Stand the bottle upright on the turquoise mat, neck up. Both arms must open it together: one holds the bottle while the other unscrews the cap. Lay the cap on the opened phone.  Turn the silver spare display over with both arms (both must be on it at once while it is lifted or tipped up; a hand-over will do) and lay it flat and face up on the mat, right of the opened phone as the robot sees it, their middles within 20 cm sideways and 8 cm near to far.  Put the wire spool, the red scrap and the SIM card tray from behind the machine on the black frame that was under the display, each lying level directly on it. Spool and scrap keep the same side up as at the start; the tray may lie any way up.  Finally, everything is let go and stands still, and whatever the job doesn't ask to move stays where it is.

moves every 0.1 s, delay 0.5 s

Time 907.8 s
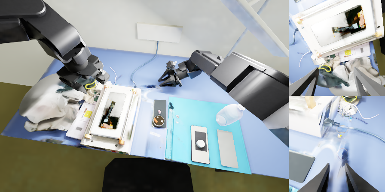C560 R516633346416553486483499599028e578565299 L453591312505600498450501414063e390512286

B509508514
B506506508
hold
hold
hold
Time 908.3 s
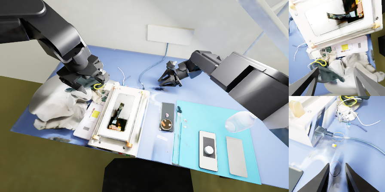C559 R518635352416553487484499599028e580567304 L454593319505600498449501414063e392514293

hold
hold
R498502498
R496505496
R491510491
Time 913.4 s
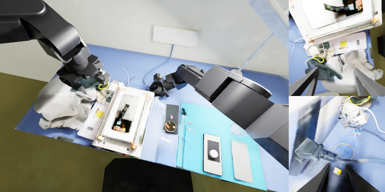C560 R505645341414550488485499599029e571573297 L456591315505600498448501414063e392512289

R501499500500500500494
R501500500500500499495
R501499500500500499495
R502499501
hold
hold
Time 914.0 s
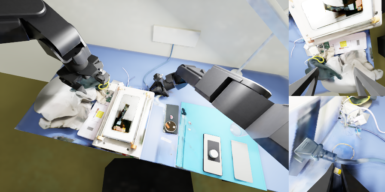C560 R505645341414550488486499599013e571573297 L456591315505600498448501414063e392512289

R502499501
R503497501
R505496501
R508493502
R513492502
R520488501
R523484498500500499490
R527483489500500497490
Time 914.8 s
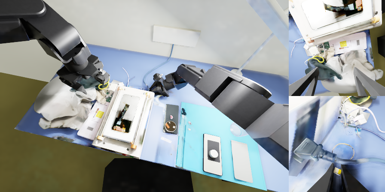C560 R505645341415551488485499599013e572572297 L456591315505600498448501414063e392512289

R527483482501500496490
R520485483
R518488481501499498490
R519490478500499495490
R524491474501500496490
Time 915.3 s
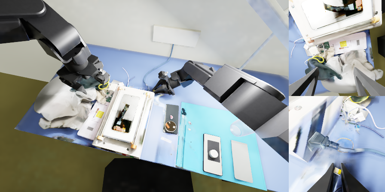C560 R514641340418556487485502599013e581573293 L456591315505600498448501414063e392512289

R524498475501501497490e530502474
R520501479501500497490e526495483
R519506480500497494490
R511503485500499498490
R504502488
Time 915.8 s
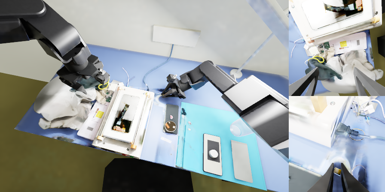C560 R523638331423563486485503599013e594578283 L456591315505600498448501414063e392512289

R506503491500500499490e510493498
R507503494e510490501
R511507490500498496490
R507503497
R504501496
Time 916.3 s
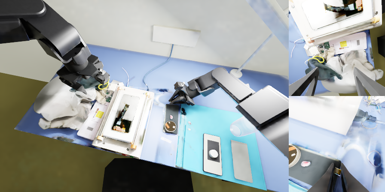C560 R531639323426567487486503599013e603579275 L456591315505600498448501414063e392512289

R504503496
R504505496e504493504
R503505496e503492505
R506503496
R506499503
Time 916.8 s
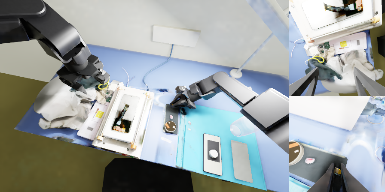C560 R533642320427567488486503599013e606578274 L456591315505600498448501414063e392512289

R505499502
R505498502
R505498502
R505498502
R504498502
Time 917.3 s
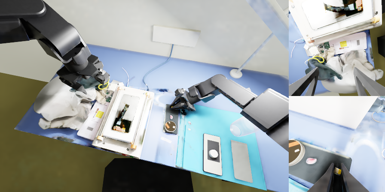C560 R532644318427567487485504599013e606577274 L456591315505600498448501414063e392512289

R502498501
hold
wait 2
R500499500500500500516
R500499500500500500516
R500499500499500500513
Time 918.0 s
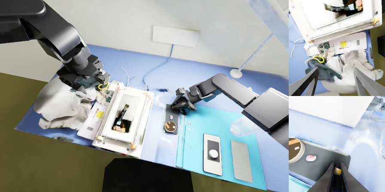C560 R534644319428568487486503599013e607576274 L456591315505600498448501414063e392512289

hold
hold
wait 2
R500499500
R501497500
R503492501
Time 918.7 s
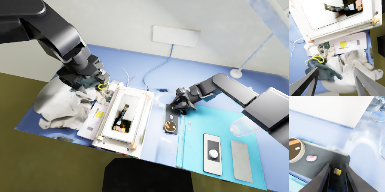C560 R534643319428568487486503599027e607576275 L456591315505600498448501414063e392512289

R505487502
R506477503
R505467505
R501462505504499501500e515483501
R500463503503499501500e515481503
R502473500503497499500
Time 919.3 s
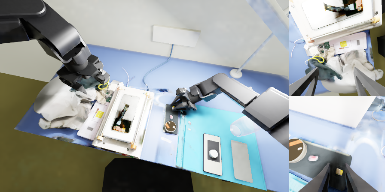C560 R535643318428568485486506599027e608575274 L456591315505600498448501414063e392512289

R498481498502497500500
R496490496
R497493498
R499496498
R499496498
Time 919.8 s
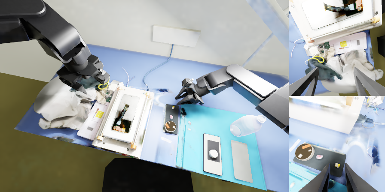C560 R537629321428568488488505599027e613570274 L456591315505600498448501414063e392512289

R498496498
R499496498
R499497498
R500498499
hold
hold
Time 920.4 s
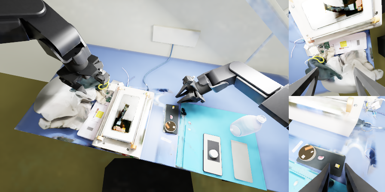C560 R536626320428568487487505599027e614569274 L456591315505600498448501414063e392512289

hold
hold
hold
hold
hold
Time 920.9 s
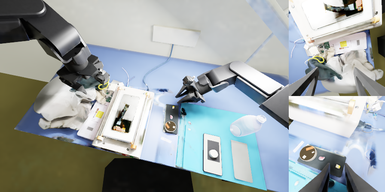C560 R536625320428568487486504599027e614569274 L456591315505600498448501414063e392512289

hold
hold
hold
hold
hold
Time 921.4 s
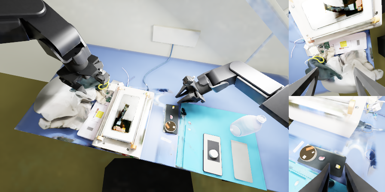C560 R536625320428568487486504599027e614569274 L456591315505600498448501414063e392512289

hold
hold
hold
hold
hold
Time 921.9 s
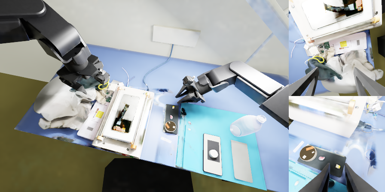C560 R536625320428568487486504599027e614569274 L456591315505600498448501414063e392512289

done
